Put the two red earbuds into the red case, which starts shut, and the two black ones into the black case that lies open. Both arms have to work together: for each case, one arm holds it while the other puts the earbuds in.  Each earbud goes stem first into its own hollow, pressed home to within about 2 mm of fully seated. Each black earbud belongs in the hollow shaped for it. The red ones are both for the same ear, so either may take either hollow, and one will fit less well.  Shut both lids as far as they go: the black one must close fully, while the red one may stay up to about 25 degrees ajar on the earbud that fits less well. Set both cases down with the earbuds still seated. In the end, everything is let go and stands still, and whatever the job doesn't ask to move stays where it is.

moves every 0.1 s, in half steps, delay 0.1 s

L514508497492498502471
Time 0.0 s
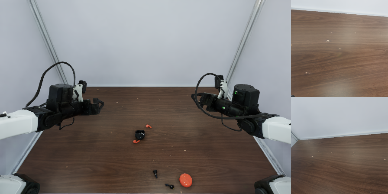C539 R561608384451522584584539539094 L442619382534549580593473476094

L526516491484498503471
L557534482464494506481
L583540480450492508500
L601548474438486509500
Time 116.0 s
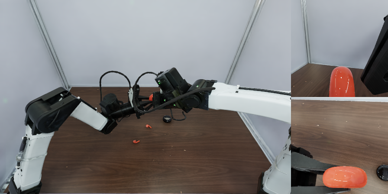C539 R514607376468560573595517527008 L511613379595480524524500403020

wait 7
R502498500 L504502494500502500490
R504498502500500500500 L511500488
R506498504 L513500485500504500490
R508498504500502500500 L513498485
R508496506 L513500483
R508496504 L511500484500504500490
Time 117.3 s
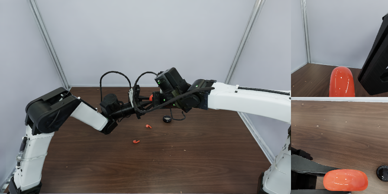C539 R513607376468560574595517527008 L511613379595480524524500403020

R508494504 L509500488
R510492504502502502500 L506500490
R512490505 L507500488
R512488505 L509498486500504500490
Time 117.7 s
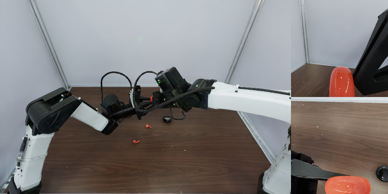C539 R514607377468559574595517527008 L512613378595480523524499403020

R514486505 L511500484
R514482503502502504500 L511500480500506500490
R516478503 L513500479500508500490
R516476503504502504500 L513500477500508500490
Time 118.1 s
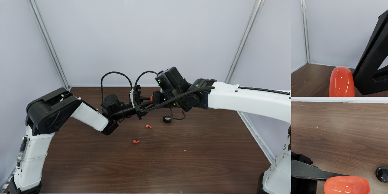C539 R514607377469559574595517526008 L512613378595480525525499403020

R516476503504502504500 L513500479502508500490
R514476503504502504500 L513500479502508500490
R514476501504502504500 L511498478502508500490
R514476501504502504500 L511498478502508500490
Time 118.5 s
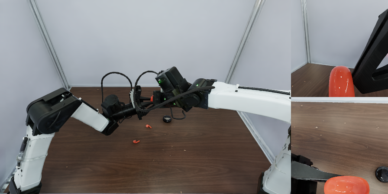C539 R514607377469559574595517526008 L513613378595480525525499403020

R514476501504502504500 L511496478502508500490
R512478501 L509496480502508500490
R510488500 L507496484502506500490
L500496496
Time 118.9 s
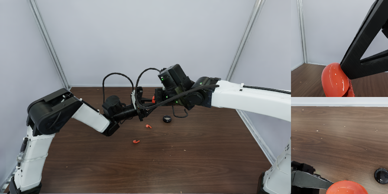C539 R516603378468557575595519526008 L514613375595480522522499402020

R500508498 L494496504
R498510498 L494496506
R498510498 L494496506
R498510498 L496496504
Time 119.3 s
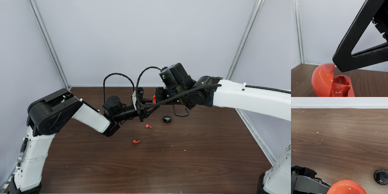C539 R516603378468557576595520525008 L515613374596480520521499402020

R498510498 L498496502
R498510498 L498496502
R498510498 L498496502
R498508498 L498496502
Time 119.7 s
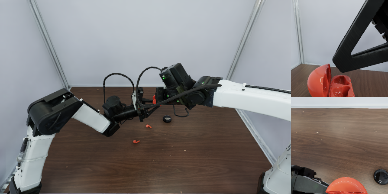C539 R516603378468557576595519525008 L515613374596480520521499402020

R498506500 L498496502
R500504500 L498496502
R500504500 L498496502
R498504500 L498496502
L498496502
hold
L498496502
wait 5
R502498492500502496500
R503494484500502494500
R507494466499502486500 L490498510500498500490
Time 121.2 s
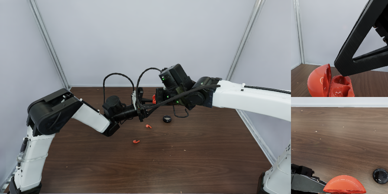C539 R516604378469557576595518525008 L515613375596480520521499402020

R510494450495500478500 L477498519500494500490
R504518462489490470519 L450498544500488500490
R499540480483478467519 L429502561500482500490
R492584510474462461513 L413504576500476500490
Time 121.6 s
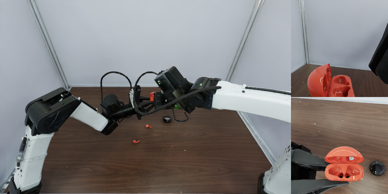C539 R515604372472561574596510527019 L510612379595480525525500403020

R483620525466448456500 L404504580500474500490
R474632535460436458500 L404504580500476500490
R465630530458428460500 L404502578500476500490
R459622524458424464500 L406502578500476500490
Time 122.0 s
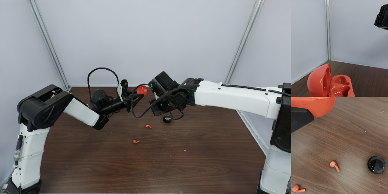C539 R514622378475577559590496544026 L495613394590480539540500408020

R457616520455422466500 L407504576500476500490
R463614514455424468500 L413504574500478500490
R471612511455426466500 L417502574500478500490
R484590497461438472500 L437502559500484500490
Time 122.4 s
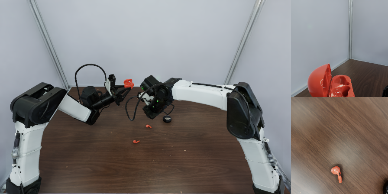C539 R506642387475590535571492570026 L479613407583480552553500415020

R495564488467450477500 L456504548500488500490
R507530472475466485500 L483512527496494502490
R511500472480478493500 L499520514
R513490473484488497500 L508522508494500502490
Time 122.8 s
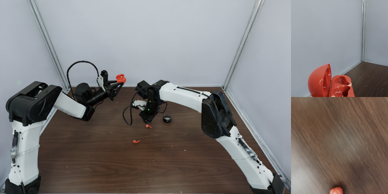C539 R503654390480596520553493584026 L471610413579478557559501419020

R511486478488492499500 L508522508494502502490
R509488484490496502500 L508522508494502502490
R507488486490496502500 L508522506494502502490
R504488490492498502500 L508522508494502502490
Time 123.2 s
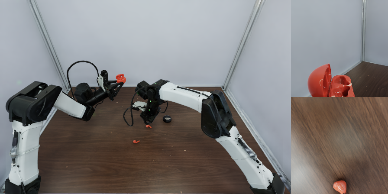C539 R504654388481597516550495586026 L471610414579477557559501419020

R502488494 L506526506494502502490
R500494496 L506526504494502502490
R500502494 L504520500
L504508498
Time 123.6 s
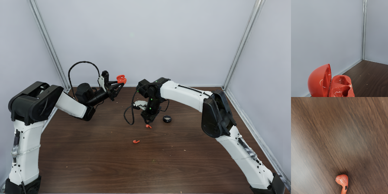C539 R504653387480597513550498587026 L471612415579479558559500419020

hold
L502496498
L500496498
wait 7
R498514504
R496526506
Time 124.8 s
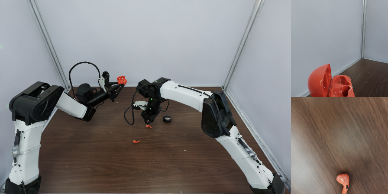C539 R504653387480597513550499587026 L471613415579480557559500419019

R498526504
R496532504
R496536504
R496538504
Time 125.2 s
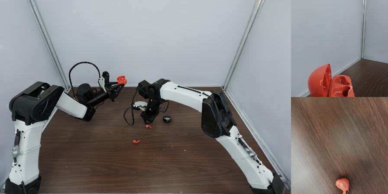C539 R504654388479597514550498587026 L471613415579480557559500419020

R498542502
R500540502
R498536502
R498534504
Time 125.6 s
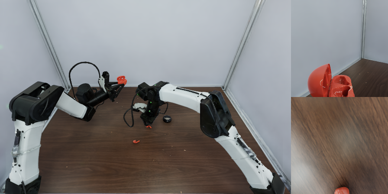C539 R503658388479597514550498587026 L471613415579480557559500419020

R498532502
R500528500
R502522500
R502520498
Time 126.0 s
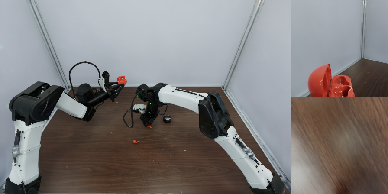C539 R503660389479597514550498587026 L471613415579480557559500419020

R502518498
R504518498
R504518498
R504512498
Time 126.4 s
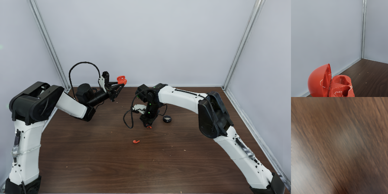C539 R503661389479597514550498587026 L471613415579480557559500419020

R502504498
hold
hold
R498496500
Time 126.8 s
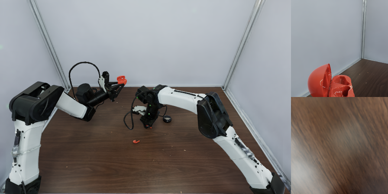C539 R503663388480597513550499587026 L471613415579480557559500419020

R498496500
R498496502
R498496500
R498496500
R498496500
R498496500
R498496500502500502495
R498496502502500502495
R498496500500500502494
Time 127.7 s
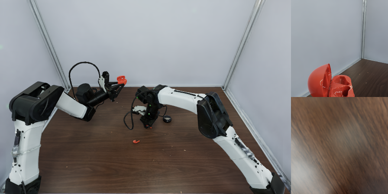C539 R503663388480597513550499586024 L471613415579480557559500419020

R500496500500500500494
R502496502500500500494
R502496502500500500494
R502496500500500500494
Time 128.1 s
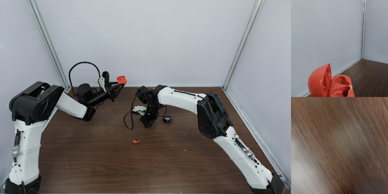C539 R503663388480597513550499587016 L471613415579480557559500419020

R502496500500500500494
R502496500500500500495
R502496500500500500495
R502480500502500502507
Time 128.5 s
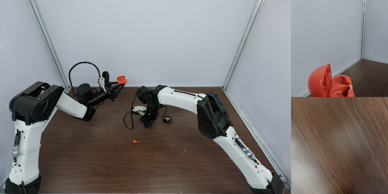C539 R503663388480597513550499587015 L471613415579480557559500419020

R502466500
R506426494509500516500
R510388490517502529500
R515346487528502549500
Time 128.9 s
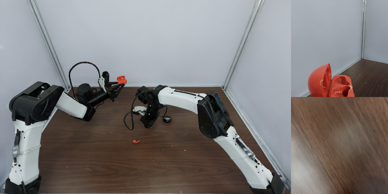C539 R505662387480597513550499587015 L471613415579480557559500419020

R500310500541504570500
R493304512548506582500
R491312516550506586500
R487324515550506586500 L512500491
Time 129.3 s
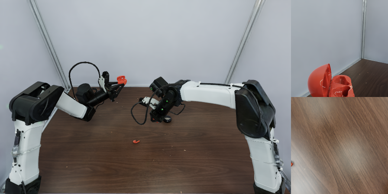C539 R510640381458587527553499585015 L471613415579480557559500419020

R490328510550504586500 L523500481498498500490
R490320508550504588500 L550500456496496498490
R494308506550504588500 L575502433496494498490
R487312511548502584500 L594500418496490496490
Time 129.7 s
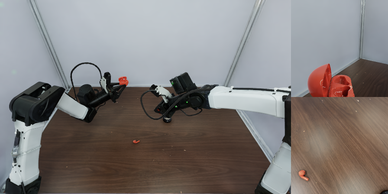C539 R513621380434561544556501583015 L476613411580480557558498418020

R481322515547502576500 L596498416496486496490
R463366528535500560500 L590498422498482496490
R450406538526498543500 L583498428498478496490
R448446536517498529500 L577500433498476498490
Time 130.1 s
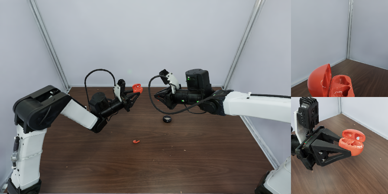C539 R511601382421529555558504581015 L494613395580481556556494418020

R448476534511498519500 L573502437498476498490
R463484522509498512500 L552502454498478500490
R473480513511498513500 L533502471500480500490
R481470511511498513500 L510504496500482502490
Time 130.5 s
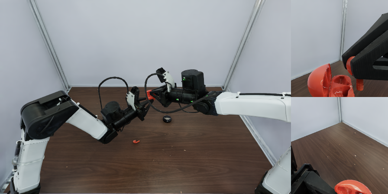C539 R506601385420525555558506581015 L508613383578480559559492420020

R483468511512498511500 L504504502502488504490
R486478509510498508500 L502504502502492504490
R486482507508498506500 L502504504502494504490
R486482507508498506500 L502504504
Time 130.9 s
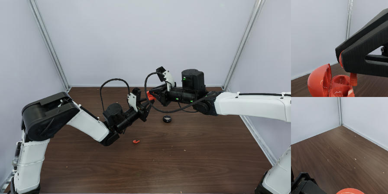C539 R506600386420522555558505582015 L509613382574480564564491424020

R486484507506498506500 L502504504
R488484507506498506500 L502504502
R490482506506498506500 L504504502
R494482502504500504500 L504504502
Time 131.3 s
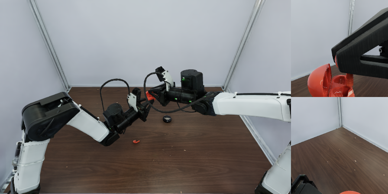C539 R505600387419520556557505582015 L508613383573480565565492425020

R496486500 L504502500
R498494498
hold
R504504500
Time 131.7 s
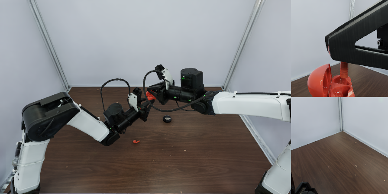C539 R504597387419517555557504582015 L509613383573480566566493425020

R504504500
R504504500
R504504500
R502504500
R502504500
R504504500
R502504500
R500510500 L498502502
R496516498498498498500 L498502504
R496520500496498496500 L498502504
R496526502496498496500 L496502504
R496528502496498496500 L496502504
R494532502494498496500 L496502504
R494534502494498496500 L498502504
R494530502496498496500
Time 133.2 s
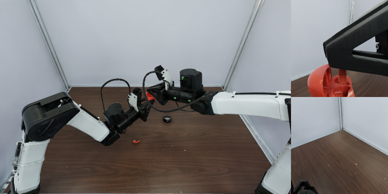C539 R503599387419519555557505582015 L509613383573481566566493425020

R494528502496498496500 L498502502
R496526502 L496502504
R496524502 L498502504
R496520500 L498502504
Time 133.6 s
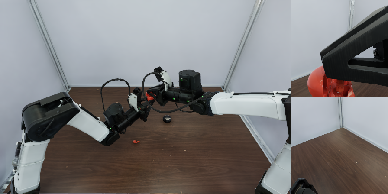C539 R503600387419520555557505582015 L509613383573481566566493425020

R496520500 L498502504
R496518500 L498502504
R496518500 L498502504
R498516500 L498502504
R498512498
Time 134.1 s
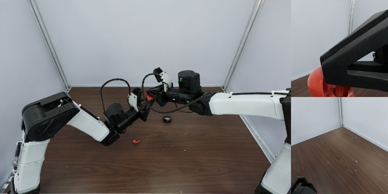C539 R503602388419521555557505582015 L509613383573481566566493425020

R500508498
R500506498 L502500496
R500504498 L502500496
L502500496
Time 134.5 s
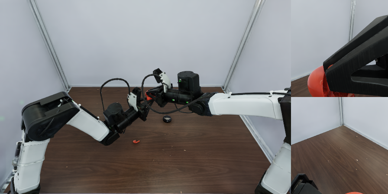C539 R503603387419521554556506582015 L508613384572481566566493425020

hold
hold
hold
R504500502 L500500500
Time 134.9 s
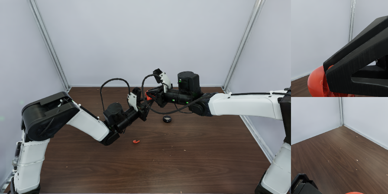C539 R503603387419521554556506582015 L508613384573481566566493425020

R508498506500502500500 L498500504500498500490
R510498508 L494500508
R510498506 L492500510
R510498508 L489500512
R512498511500504500500 L489500514500496500490
R510496510 L489500512
R510496508 L492500510
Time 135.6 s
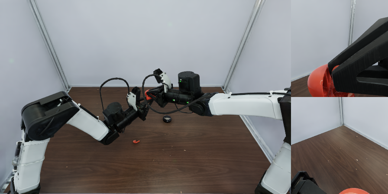C539 R503603388419521554556506582015 L508613384573481566566493425020

R510498508 L494500508
R510498508 L494500508
R508500508 L492500510
R508500508 L492500510
R504502508 L492500510
R504504506 L492500510
R502508506498502498500 L494500508
R500512504 L494500506
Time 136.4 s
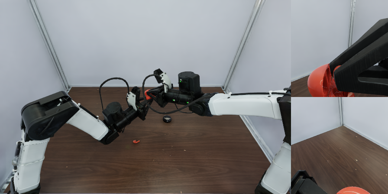C539 R503603388419521554556506582015 L507613385573481565565493425020

R498516502 L498500502
R496516500496500496500 L502500498
R496516500
R498516498496500496500 L502500496
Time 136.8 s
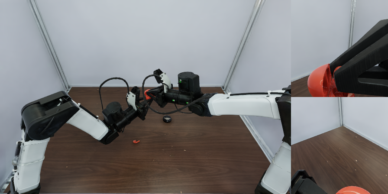C539 R503604388419520555557506582015 L507614385573481566566493425020

R498514498 L502498496
R498512498 L502496496
R498512498 L502496496
R498512498 L502496496
R500512500 L502496496
R500512500 L502496496
R500512500 L502496496
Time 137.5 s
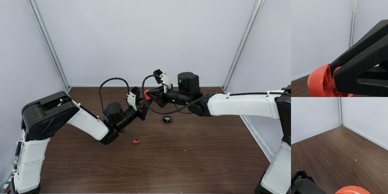C539 R503604389419521555557506582015 L507614385572481567567493426020

R500506498 L502496496
L502496496
L502496498
L502496498
R500498500500500500514 L500496498
